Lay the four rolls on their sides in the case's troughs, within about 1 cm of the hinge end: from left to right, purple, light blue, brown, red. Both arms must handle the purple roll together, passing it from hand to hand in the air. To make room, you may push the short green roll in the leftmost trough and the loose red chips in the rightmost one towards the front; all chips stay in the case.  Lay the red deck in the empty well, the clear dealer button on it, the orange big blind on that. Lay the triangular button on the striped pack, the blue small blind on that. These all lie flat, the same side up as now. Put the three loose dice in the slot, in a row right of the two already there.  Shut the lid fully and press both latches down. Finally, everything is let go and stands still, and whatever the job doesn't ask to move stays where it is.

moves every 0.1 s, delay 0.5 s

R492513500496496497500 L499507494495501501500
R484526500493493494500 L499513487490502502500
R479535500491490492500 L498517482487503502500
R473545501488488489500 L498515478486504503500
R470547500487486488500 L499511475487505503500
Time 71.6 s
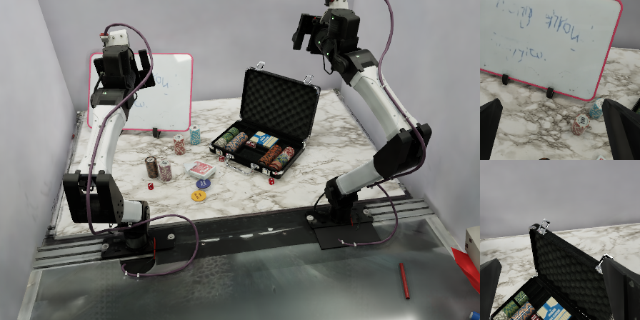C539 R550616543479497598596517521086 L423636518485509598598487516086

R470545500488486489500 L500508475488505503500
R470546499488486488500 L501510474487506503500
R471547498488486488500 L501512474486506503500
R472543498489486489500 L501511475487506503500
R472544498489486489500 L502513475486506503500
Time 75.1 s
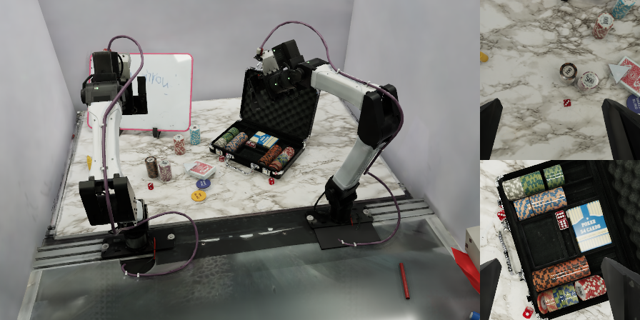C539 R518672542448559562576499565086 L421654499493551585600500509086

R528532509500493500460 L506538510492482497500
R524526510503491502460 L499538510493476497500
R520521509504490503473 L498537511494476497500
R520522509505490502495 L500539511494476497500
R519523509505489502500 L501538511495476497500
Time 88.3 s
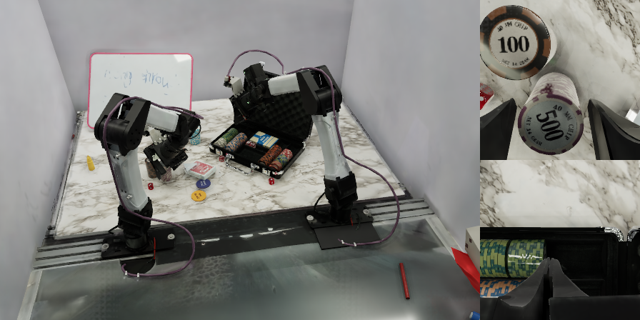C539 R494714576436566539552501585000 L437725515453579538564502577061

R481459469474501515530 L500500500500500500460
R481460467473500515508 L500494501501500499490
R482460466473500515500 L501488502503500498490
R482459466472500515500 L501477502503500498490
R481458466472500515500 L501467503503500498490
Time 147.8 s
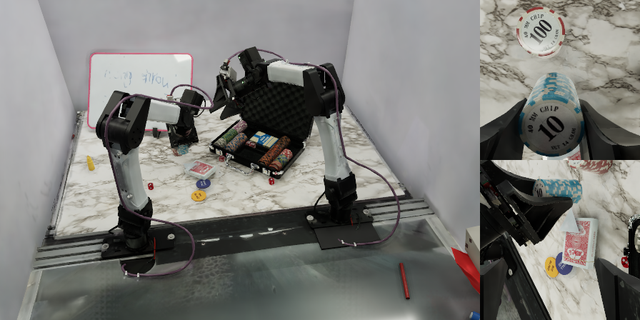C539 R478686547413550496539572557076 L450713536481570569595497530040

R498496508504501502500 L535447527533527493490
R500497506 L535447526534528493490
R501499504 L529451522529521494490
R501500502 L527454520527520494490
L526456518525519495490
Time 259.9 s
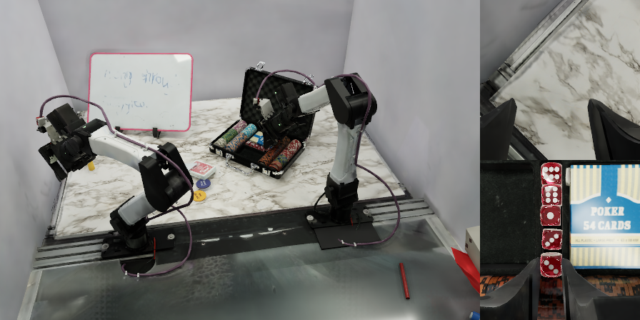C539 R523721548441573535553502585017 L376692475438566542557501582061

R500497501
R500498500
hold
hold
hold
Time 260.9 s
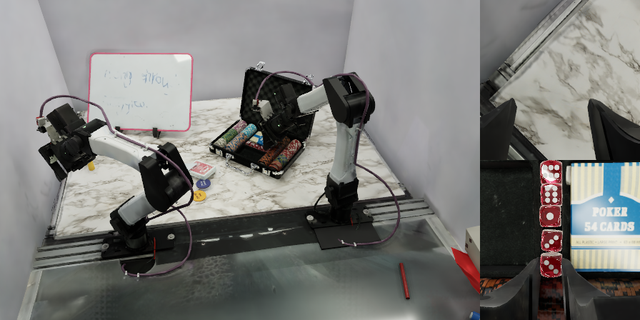C539 R523722548442574534553503585017 L376692475438566542557501582061

R500499500501500500512
hold
hold
hold
hold
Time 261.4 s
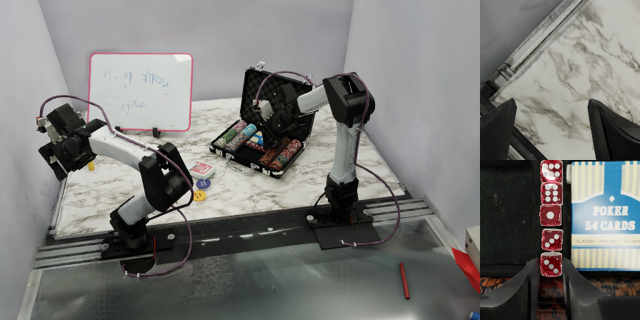C539 R523722548442574534553503585025 L376692475438566542557501582061

hold
R499492501503500501500
R499486502504500502500
R494478501506499502500
R490474499507498503500
R478476493506496502500
R467478488505494500500
R470485488503495499500
R469490487501495498500
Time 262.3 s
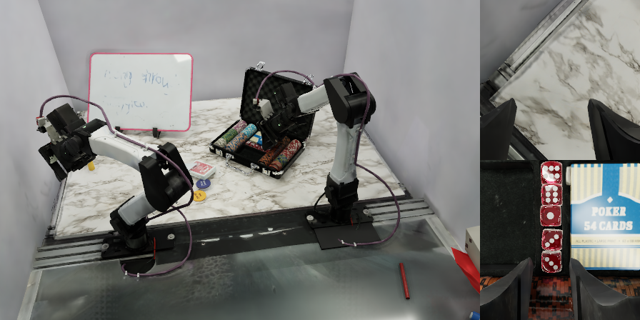C539 R523720548441573535553502585031 L376692475438566542557501582061

R470496487499496497500
R463498483498495496500
R456501480497493495500
R458506479495494494500
R461509480495494493500
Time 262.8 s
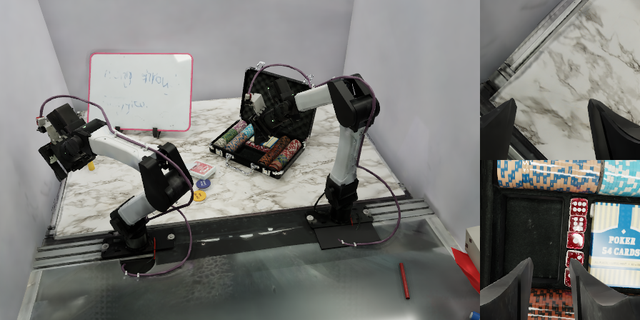C539 R514713545436568535546497589031 L376692475438566542557501582061

R474509485496497494500
R473508485496497494500
R471508484496496493500
R462507481496495493500
R471508484497496494500
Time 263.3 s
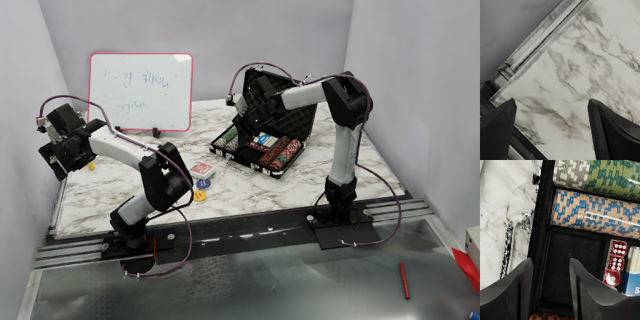C539 R498710539434570528536497593031 L376692475438566542557501582061

R473509482496496494500
R473509483496496493500
R466508482497495493500
R471509482497495494500
R477510482497496494500
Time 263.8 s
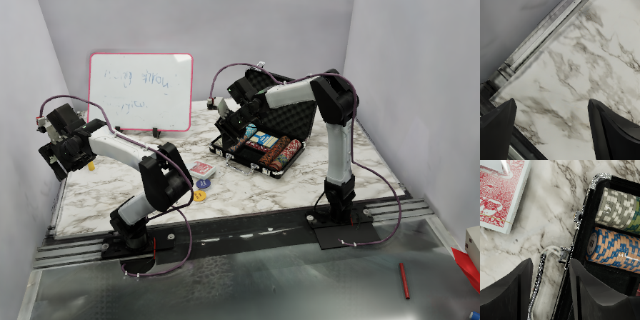C539 R485710533434573520527498596031 L376692475438566542557501582061

R483510486497498494500
R483509489498498494500
R484509488498498494500
R487510489498498494500
R490510491498499495500
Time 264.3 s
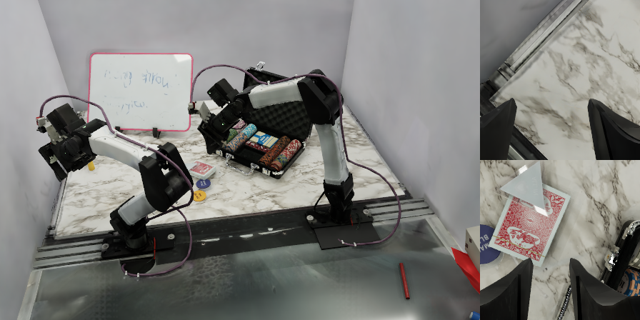C539 R473710526435575513519499598031 L376692475438566542557501582061

R492510492498499495500
R492509492498499495500
R491509491499499496500
R491509491499499496500
R494509492499499496500
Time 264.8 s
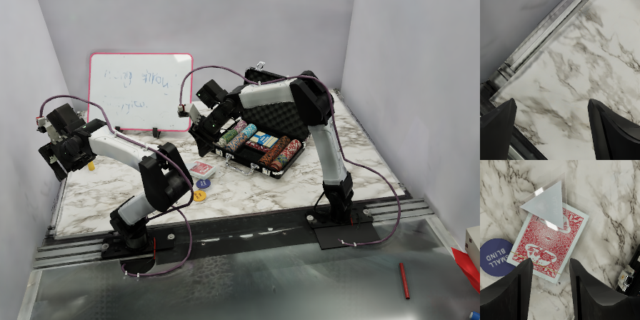C539 R466710523437577509514501599031 L376692475438566542557501582061

R495509494499500496500
R498509496499501496500
R499509496499501496500
R499509496499501496500
R498509496499501497500
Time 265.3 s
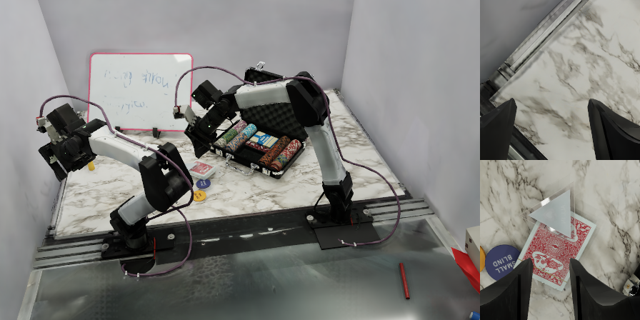C539 R464710522437578507512501599031 L376692475438566542557501582061

R499508496
R500506497
R501502499
hold
hold
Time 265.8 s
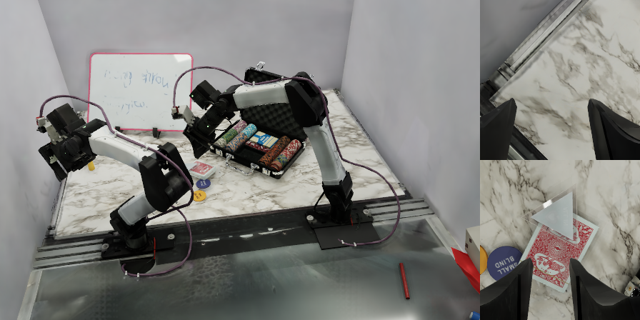C539 R463710521438579506512502599031 L376692475438566542557501582061

R491509502499499500540
R484516503498499500540
R483517503497499500539
R484518501497499501513
R484512499497498503508
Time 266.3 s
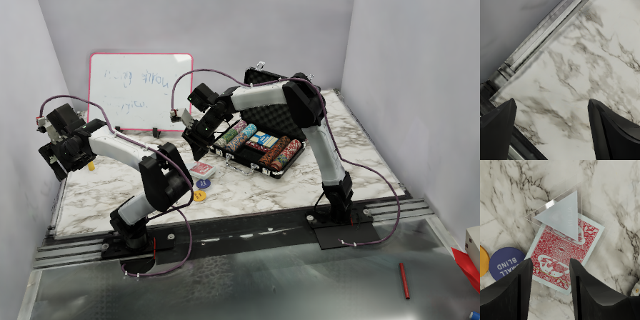C539 R463712520440580506513502599031 L376692475438566542557501582061

R482506500498498504500
R483501499499498505500
R484501499499498505500
R487501498499498505500
R486502499499498505500
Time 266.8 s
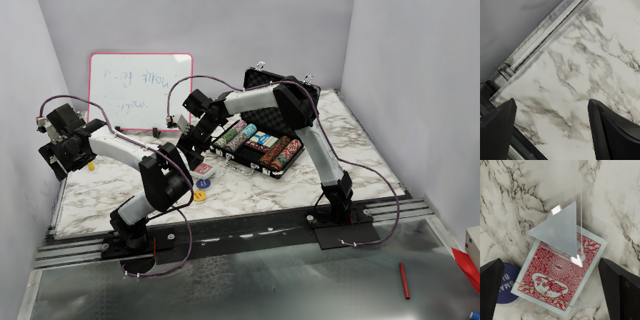C539 R460719521443582505514504599081 L376692475438566542557501582061

R487502499499498505500
R488502499499498505500
R489502499499498506500
R490501499499498506500
R491500498499498505500
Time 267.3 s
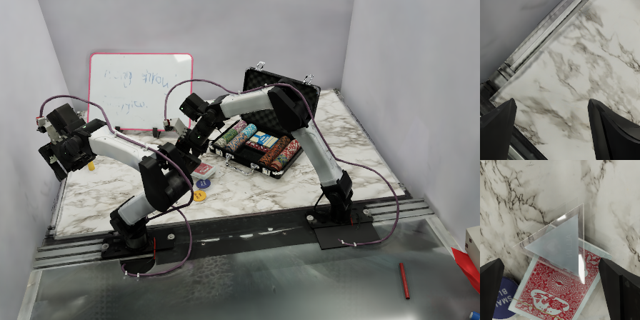C539 R457723522444582504514505599081 L376692475438566542557501582061

R493502498499498504500
R495502497499498503500
R495502497499498503500
R496502497499498503500
R496502497499498503500
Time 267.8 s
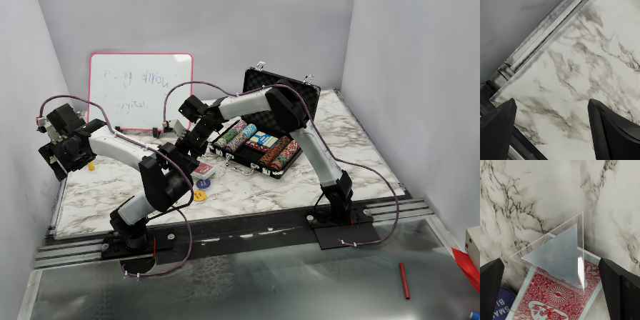C539 R456724522442582504514505599081 L376692475438566542557501582061

R497502497499498502500
R499503497
R500503497
R501503498
R501503499
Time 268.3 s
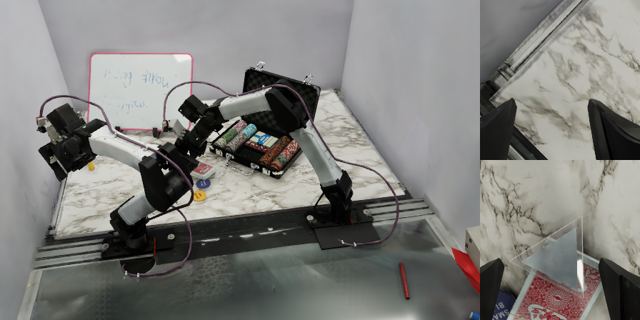C539 R455724522441581504513505599081 L376692475438566542557501582061

hold
hold
hold
hold
hold
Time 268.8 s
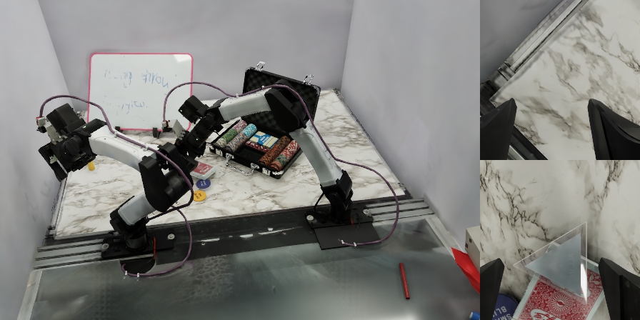C539 R454725522439580502512507599081 L376692475438566542557501582061

R500499500500500500494
R500499500500500500494
R500499500500500500488
R500499500500500500488
R500499500500500500488
R500499500500500500488
R500499500500500500488
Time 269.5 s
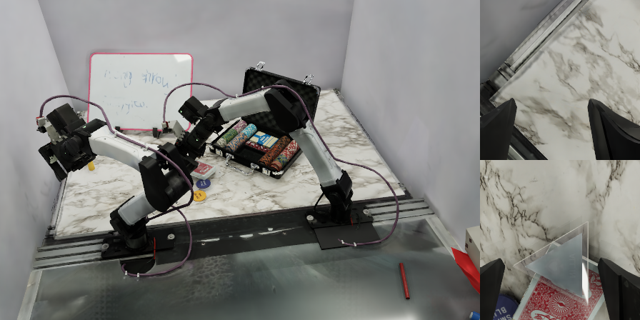C539 R454725521440580502512507599078 L376692475438566542557501582061

R500499500500500500488
R501499500500500500494
R500499500500500500494
R500499500500500500494
R500499500500500500504
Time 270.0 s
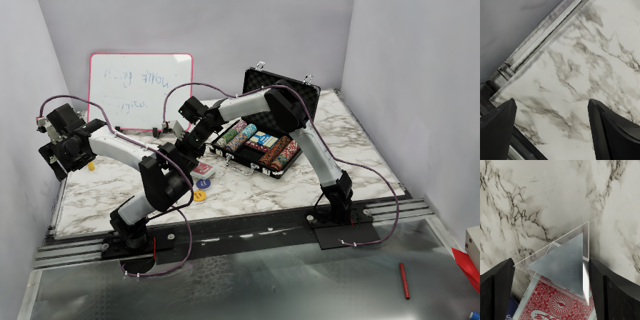C539 R454725521440580502512507599062 L376692475438566542557501582061

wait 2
R501493500
R501488500501500501500
R508481503501501501500
R515475505501502501500
R528471511501504501500
R538467519502506502500
R536470520502506503500
R538473528503508503500
R538479528504508503500
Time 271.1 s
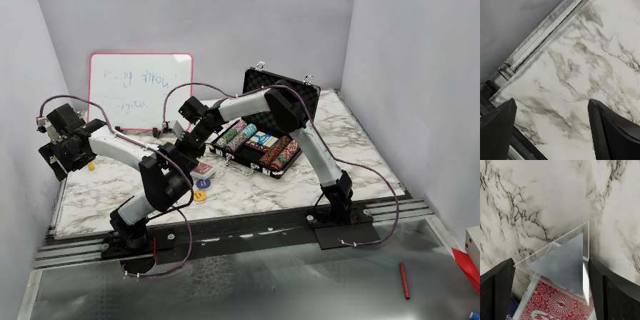C539 R454725521440580502512507599062 L376692475438566542557501582061

R541483527504507503500
R541481530505508504500
R539478534506508506500
R537476534507508507500
R538479533507507507500
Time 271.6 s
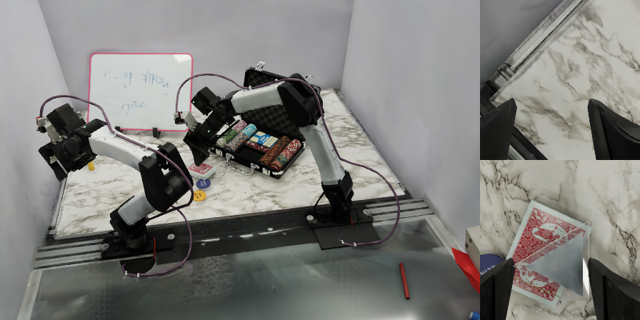C539 R465719526440580506518507598062 L376692475438566542557501582061

R538481532507507507500
R538484532507507506500
R538486532507507506500
R538488532507507506500
R538490531507507506500
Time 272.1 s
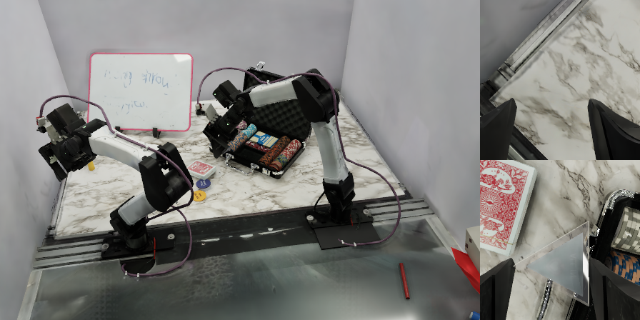C539 R482717535442580513529505595062 L376692475438566542557501582061

R538490531507507506500
R538491531508507505500
R538490531508506505500
R536492530508506505500
R532493527507505505500
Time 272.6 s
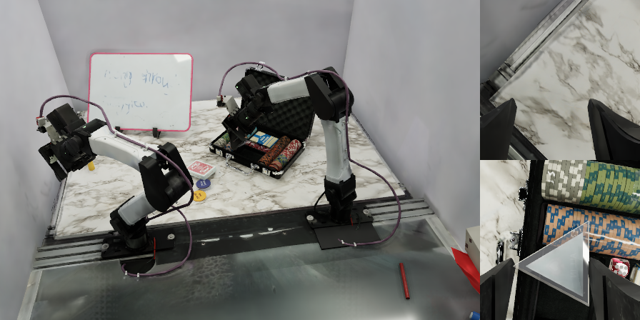C539 R497716545441578522539504592062 L376692475438566542557501582061

R527493523507504505500
R518492517507502504500
R513494513506501504500
R511496512506501503500
R511498511506501503500
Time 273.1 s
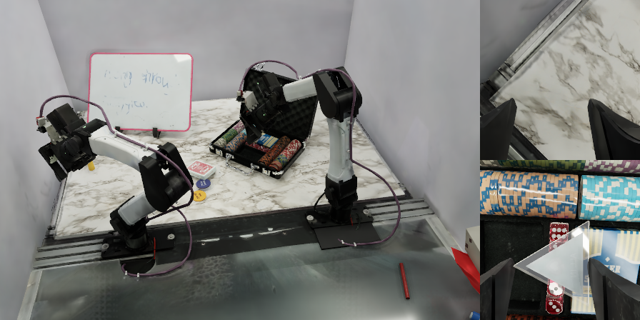C539 R512717556442576530549502587062 L376692475438566542557501582061

R511498511505502503500
R508500509505501502500
R505501507504501502500
R504503506504500502500
R504506505503500502500
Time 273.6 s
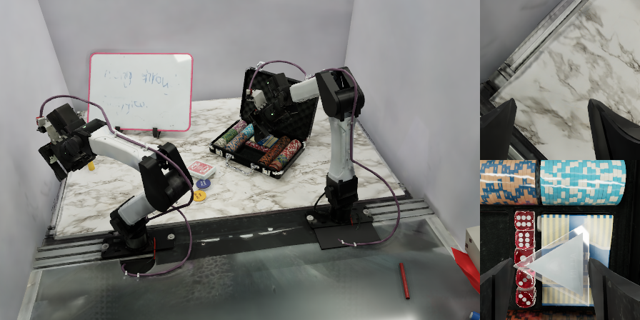C539 R518718560442574534552501585062 L376692475438566542557501582061

R504505505503500502500
R504504506
R505503506
R505503506
R505503505
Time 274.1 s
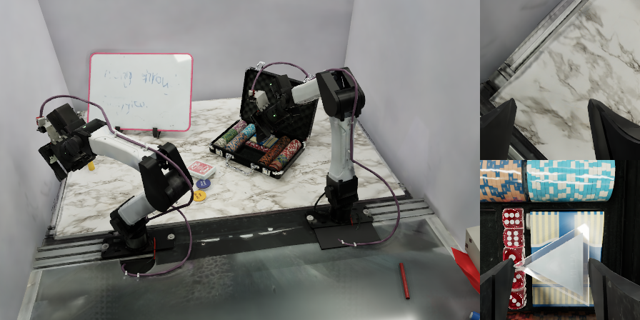C539 R519720561442573536553500585062 L376692475438566542557501582061

R505504504
R505503503
R503502502
hold
hold
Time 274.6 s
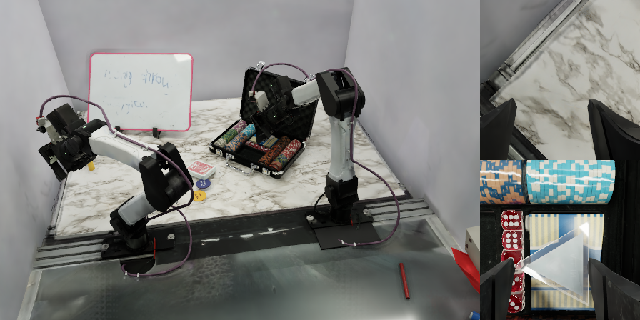C539 R519720561441571537552500585062 L376692475438566542557501582061

hold
hold
hold
R500500499499500499516
R500500499499500499516
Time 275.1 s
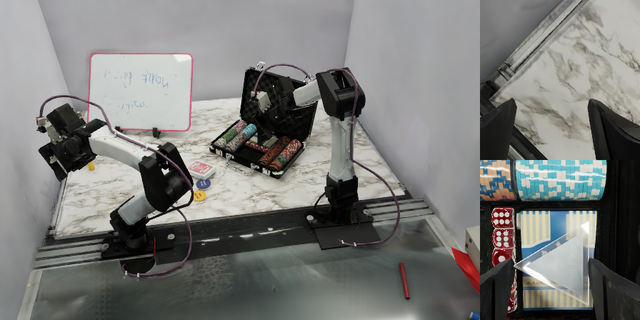C539 R521721563440571538553499585062 L376692475438566542557501582061

R500500499499500499513
hold
hold
hold
hold
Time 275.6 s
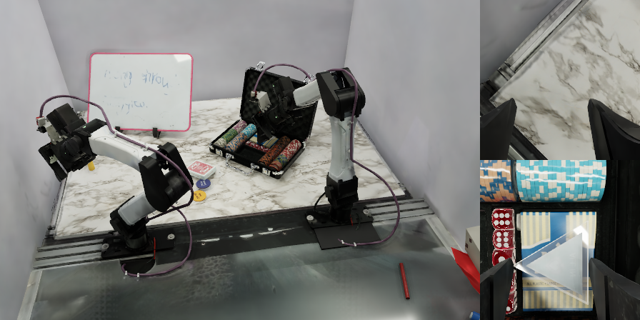C539 R520721563440570538553499585070 L376692475438566542557501582061

hold
R500491503502501501500
R499484505505501502500
R495476503506501502500
R491468500508501503500
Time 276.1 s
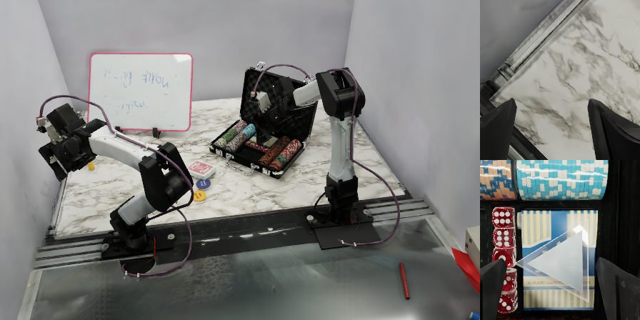C539 R521721562440571538553499585077 L376692475438566542557501582061

R481464492508502502500
R470463483507502501500
R473473482504502500500
R474484479500503499500
R476490479498506498500
R471490476497507497500
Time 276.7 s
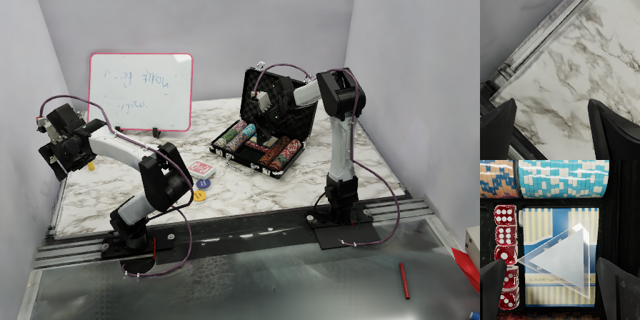C539 R520720562440571538553498585077 L376692475438566542557501582061

R474488481499505499500
R475487482499506499500
R477491482498507498500
R471491477497507497500
R473492480498506498500
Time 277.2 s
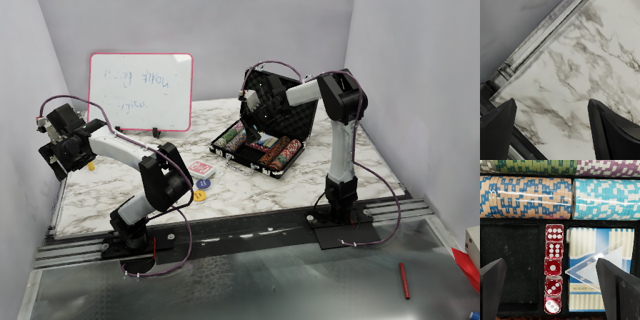C539 R510715553441572538551496586077 L376692475438566542557501582061

R474497480497506498500
R477502480496508496500
R472502476495508496500
R475499480497506497500
R476499479497506497500
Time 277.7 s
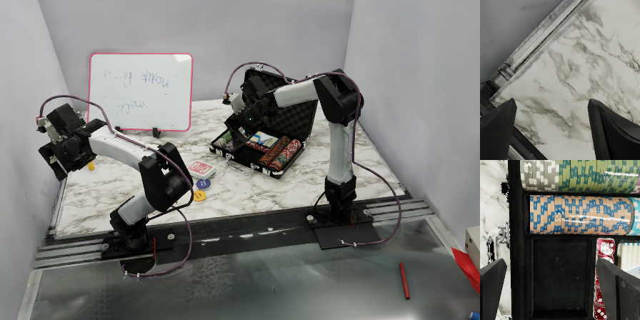C539 R498712544444574536550496587077 L376692475438566542557501582061

R476499480497507496500
R472499477497507496500
R476499479497506497500
R482500481497506497500
R487499487498507497500
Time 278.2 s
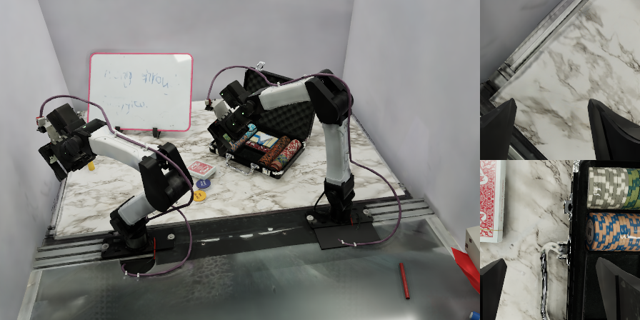C539 R487713534447579532550499586077 L376692475438566542557501582061

R486498489498507497500
R486499488499506498500
R489499489499505498500
R492499492500505498500
R493498494500505498500
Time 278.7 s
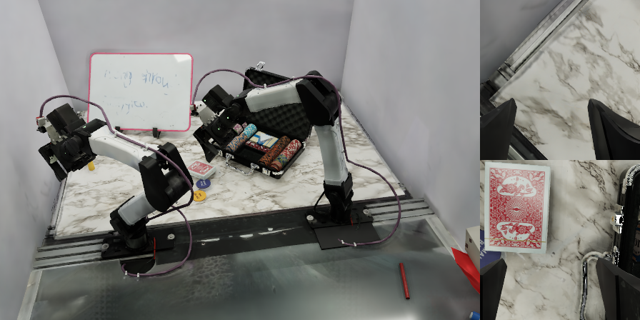C539 R477713526451582529551500586077 L376692475438566542557501582061

R493498495501505499500
R493498494500505499500
R493498494501504499500
R494498496501504500500
R496498498501504500500
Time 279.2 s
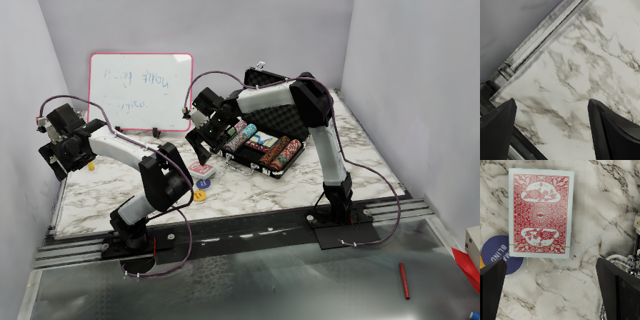C539 R473714521454584528553501585077 L376692475438566542557501582061

R498498500501504500500
R498497501502504500500
R498497501502503500500
R498497501502503500500
R498497501502503500500
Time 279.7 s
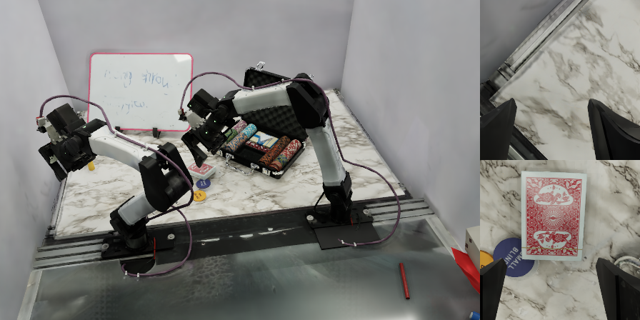C539 R470714519455585527554502584077 L376692475438566542557501582061

R499498500
hold
hold
hold
hold
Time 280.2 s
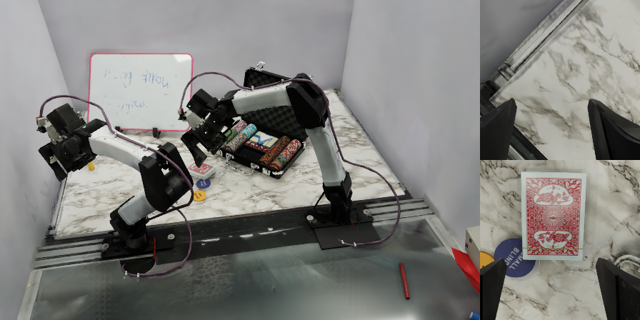C539 R470713519456585528555501583077 L376692475438566542557501582061

R495510505500500500509
R490517508500500500509
R489518509501500501506
R487517510
R486510511502500504500
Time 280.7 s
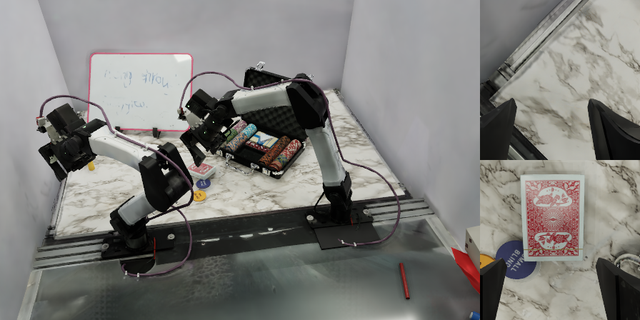C539 R470713519456585530557500582077 L376692475438566542557501582061

R486508512503500505500
R488506511502500504500
R490505510502500504500
R491503510502501504500
R491503510503501504500
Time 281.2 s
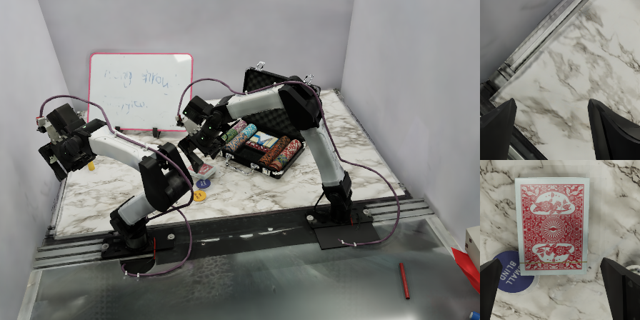C539 R468720520459586529557499582085 L376692475438566542557501582061

R493503510502501504500
R494504509502500503500
R495505508502500503500
R496506507502500503500
R497505507
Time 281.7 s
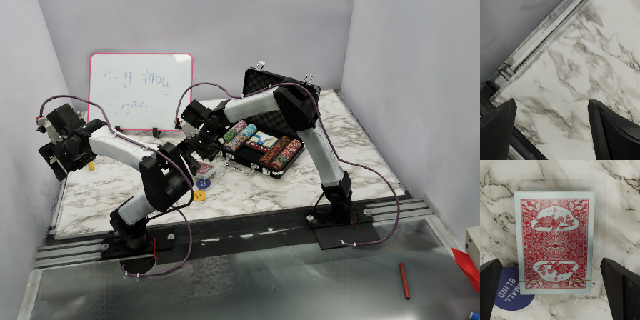C539 R466724521459586530557499582085 L376692475438566542557501582061

R499504506
R501505505
R502506505
R502505504
R502503503
